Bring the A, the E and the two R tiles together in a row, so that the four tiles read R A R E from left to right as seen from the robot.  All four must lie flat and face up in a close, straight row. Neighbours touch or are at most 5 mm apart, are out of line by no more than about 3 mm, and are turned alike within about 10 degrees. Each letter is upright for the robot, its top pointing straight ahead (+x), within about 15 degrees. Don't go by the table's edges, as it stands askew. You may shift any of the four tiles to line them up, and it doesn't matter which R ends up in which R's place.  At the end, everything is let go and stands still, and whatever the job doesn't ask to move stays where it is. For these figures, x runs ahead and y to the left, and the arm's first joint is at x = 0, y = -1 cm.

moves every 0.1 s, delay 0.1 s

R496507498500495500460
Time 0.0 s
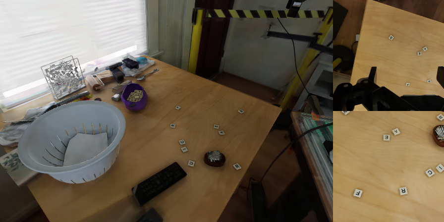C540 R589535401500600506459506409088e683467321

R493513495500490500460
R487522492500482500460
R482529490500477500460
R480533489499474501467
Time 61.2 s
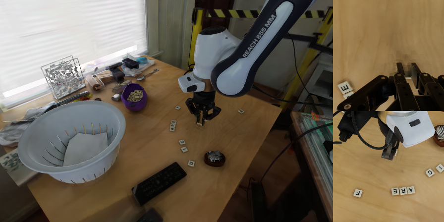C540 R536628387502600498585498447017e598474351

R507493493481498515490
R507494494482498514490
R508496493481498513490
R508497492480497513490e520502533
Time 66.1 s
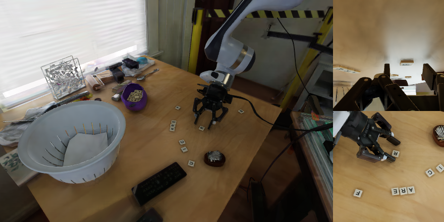C540 R536631384460563434585500448054e613488390

R501495496518499489500
R502493495520498487500
R503493494521498487500
R503493495522499487500
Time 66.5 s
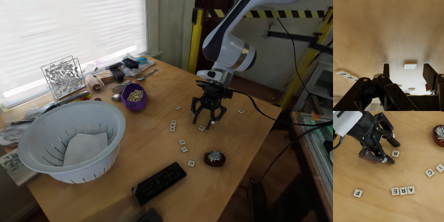C540 R535631384468579447585500448054e610482383

R505495496522499486500
R507498498522499486500
R508499499521499486500
R507502500521499487500
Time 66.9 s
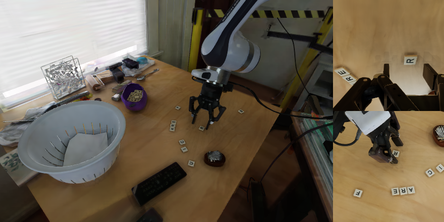C540 R534630383480592467586500448054e606476371

R507504500521500487500
R506506500521500487500
R506507499520500487500
R505508499517500489500
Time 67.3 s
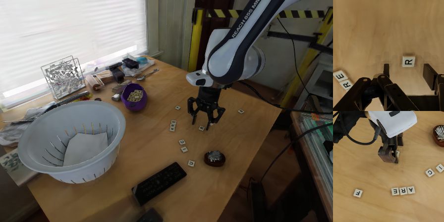C540 R535630383492599488586500449054e601474360

R505508501514500491500
R506508503509500494500
R506509505505500496500
R507509507502500497500
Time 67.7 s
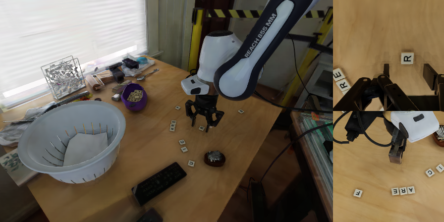C540 R534630381498600499586501449054e597474352

R507509507
R506510506
R505510504
R504509502
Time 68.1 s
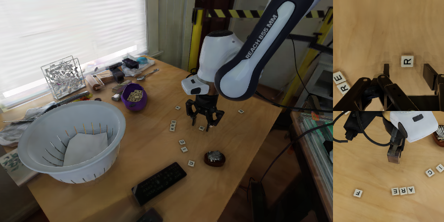C540 R535630383499600500586501448054e597474351

R503508502
R501505502
R498502502
R497500503
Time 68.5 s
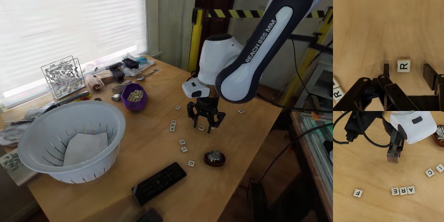C540 R537633382501600500586499449054e596475351

R496499502
R497499501
hold
hold
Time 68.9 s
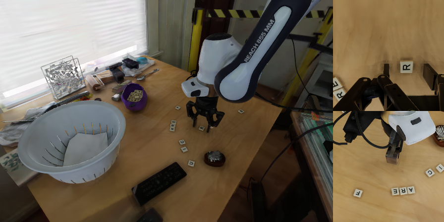C540 R536632383500600500586500449054e596475352

hold
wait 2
R500500499500500500460
R500500499500500500460
R500500500500500500460
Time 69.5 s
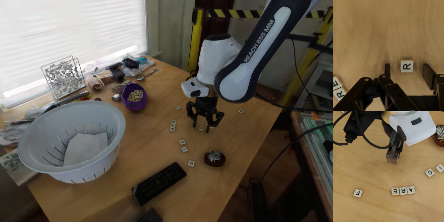C540 R536632383501600500586500449042e596475352

R500500500500500500460
R500500500500500500467
R500500500500500500477
R500493500500499500483
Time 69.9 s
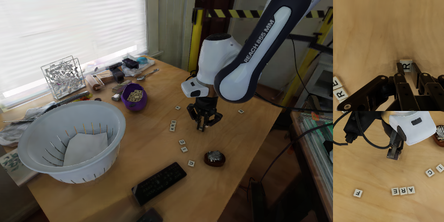C540 R536632383501600500586500449018e596475352

R500486500500499500483
R488479497500493500483
R476473493500488500490
R465475489499484500490
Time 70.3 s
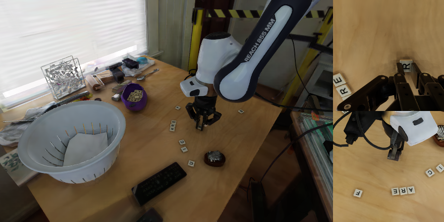C540 R533630383500600501588501453018e596475351

R459480485499481499490
R460487485499481498490
R461494487499481498490
R463499489499482498490
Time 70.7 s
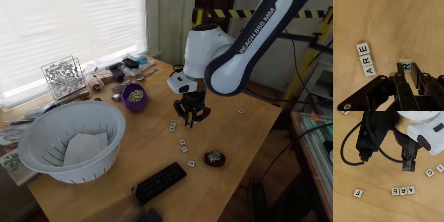C540 R520625379498600501594502467018e595476351

R467503491499483497490
R475504494499487497490
R479505495500489497490
R483505495500490498490
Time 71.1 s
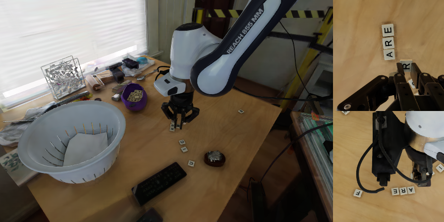C540 R511625377498600501598502479017e592479351

R485504495500491498490
R488503495499492498490
R493505496499494497490
R497506497499495497490
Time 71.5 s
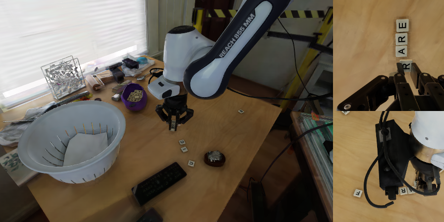C540 R507626377498600501599502484017e589481351

R499507497499496498490
R500508497499496498490
R500508497499496498490
R499505498500497499490
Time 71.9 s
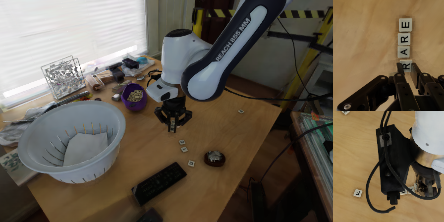C540 R507629376499600501599501484018e588482351

R499503498500497499490
R499501498500497499490
R498499498500497499490
R498499498500497499490
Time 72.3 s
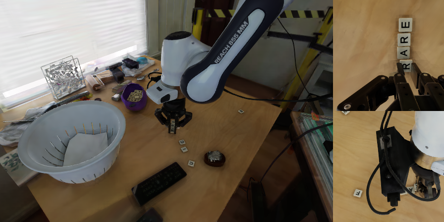C540 R507630376500600501599500485018e587483351

R499499498500497499490
hold
hold
hold
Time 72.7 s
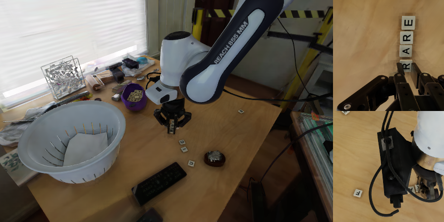C540 R507630376500600501599500487018e587483351

R501499501
R501499501
hold
hold
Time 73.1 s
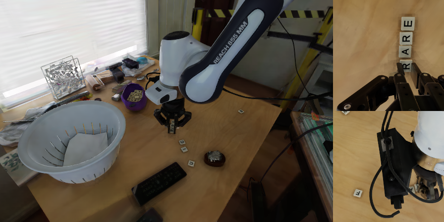C540 R507630376501600501599500488018e587483350

hold
hold
hold
hold
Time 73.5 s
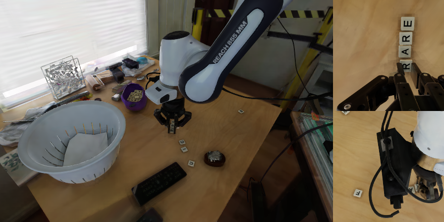C540 R507630376501600501599500487018e587483350

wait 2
R500503499
R500505498
R500507498
R500508498
R499507499
R498506500
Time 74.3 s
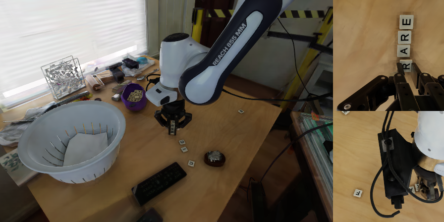C540 R508631375502600500599498487018e586484350

R497504501
R496503501
R496502501
R496501501
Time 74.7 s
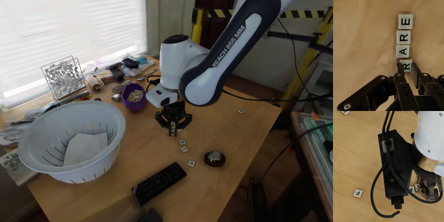C540 R508632375502600500599498487018e586484350

R496501501
R497501501
R498501500
R499501500
hold
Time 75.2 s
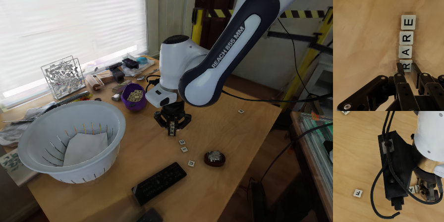C540 R507632375501600501599499487018e586485350

hold
hold
hold
R500500499500500500537
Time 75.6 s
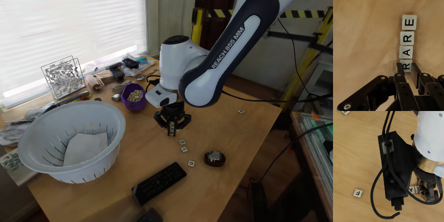C540 R507632375500600501599500487018e585485350

R500500499500500500537
R500500499500500500537
R500499499500500500528
R500495499500500500540
